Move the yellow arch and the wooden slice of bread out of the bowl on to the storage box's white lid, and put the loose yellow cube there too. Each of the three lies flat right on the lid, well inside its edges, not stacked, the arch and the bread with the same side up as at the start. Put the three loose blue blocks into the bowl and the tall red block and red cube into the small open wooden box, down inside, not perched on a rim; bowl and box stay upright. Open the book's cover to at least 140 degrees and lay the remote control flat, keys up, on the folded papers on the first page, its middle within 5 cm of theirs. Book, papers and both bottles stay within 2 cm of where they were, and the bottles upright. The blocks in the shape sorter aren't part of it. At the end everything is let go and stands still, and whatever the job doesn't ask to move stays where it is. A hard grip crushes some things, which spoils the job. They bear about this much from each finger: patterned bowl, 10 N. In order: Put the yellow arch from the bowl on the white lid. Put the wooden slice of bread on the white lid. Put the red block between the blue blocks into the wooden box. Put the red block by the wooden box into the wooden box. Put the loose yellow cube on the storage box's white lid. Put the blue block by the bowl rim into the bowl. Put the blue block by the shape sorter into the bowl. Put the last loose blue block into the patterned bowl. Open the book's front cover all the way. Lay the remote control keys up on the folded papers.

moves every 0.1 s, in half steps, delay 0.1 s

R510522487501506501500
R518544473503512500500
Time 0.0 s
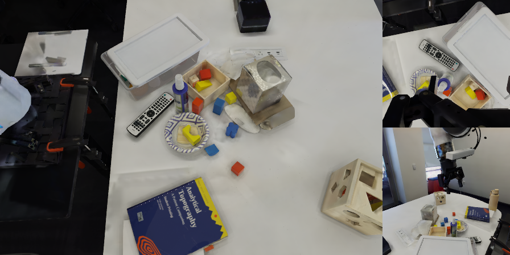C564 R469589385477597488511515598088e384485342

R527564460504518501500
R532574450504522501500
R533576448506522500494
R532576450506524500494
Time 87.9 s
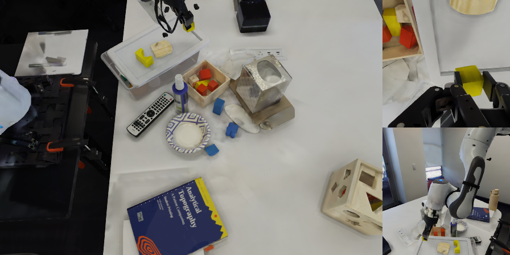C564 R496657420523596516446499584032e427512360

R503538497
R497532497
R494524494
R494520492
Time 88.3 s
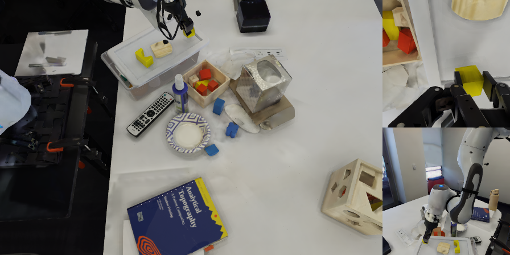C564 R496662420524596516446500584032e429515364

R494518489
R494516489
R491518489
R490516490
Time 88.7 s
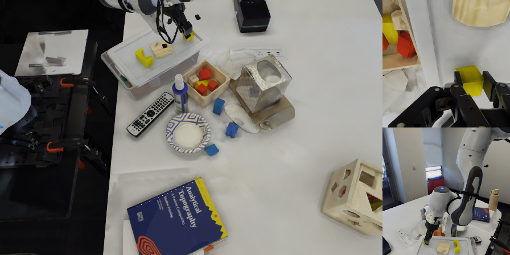C564 R495665419524596516446500584032e429517365

R491512492
R493506493
R491504492
R491504492
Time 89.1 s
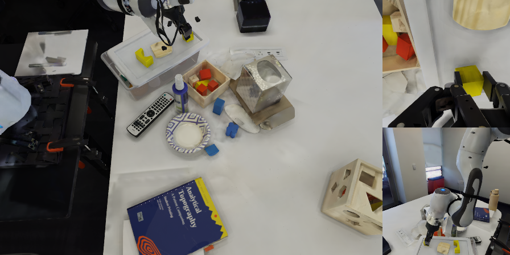C564 R495666419524596516446500584032e429517366

R491504492
R491504492
R491504492
R491504492
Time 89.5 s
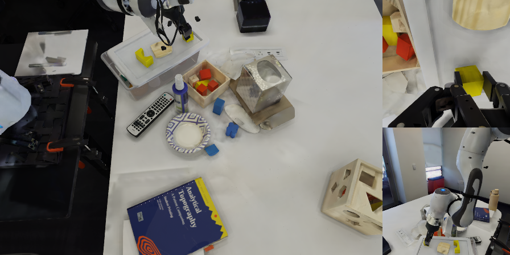C564 R495666419525596516447500585032e429517366

R493504493
R493504493
R493502493
R493502493
R494502494499500501514
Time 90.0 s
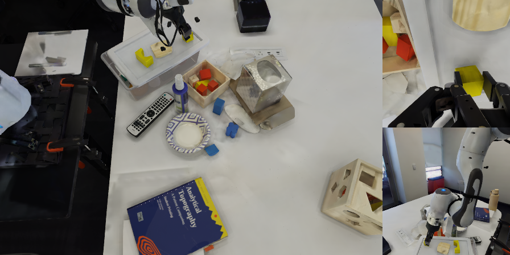C564 R495666419525596516447500585032e429517366

R494502494499500501510
R494502494499500501510
R498500496
R506494503
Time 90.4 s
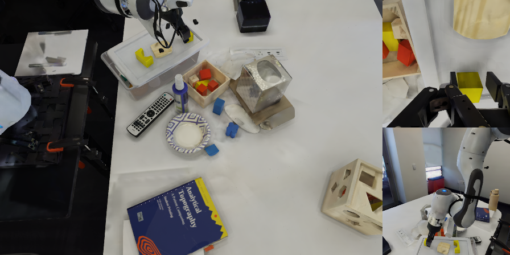C564 R493667417523596515447500585042e429517366

R510490507
R510490507
R510490507
R509490505
R507492504
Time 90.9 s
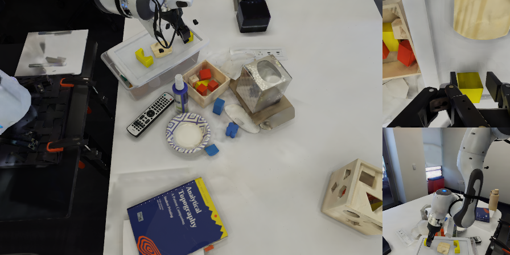C564 R494667417524596515447500585042e429517366

R503496503
R494458494
R488420486
R492410476500514508500
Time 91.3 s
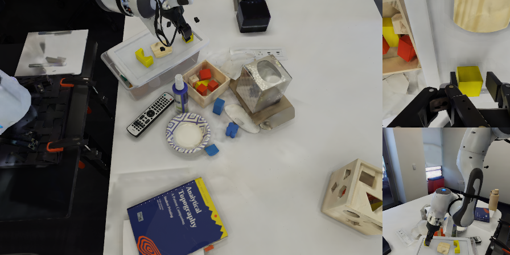C564 R495663419525595516447500585042e428515364

R498414462500530514500
R507442440502540518500
R513472426503544520500
R514496419505542518504
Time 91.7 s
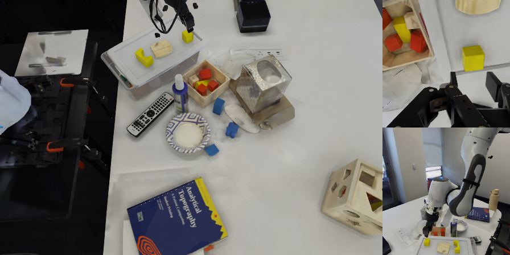C564 R499652413522597513461497592042e426509357

R515510418505540518500
R517516419505536515505
R518518423505532515500
R520520427503530514500
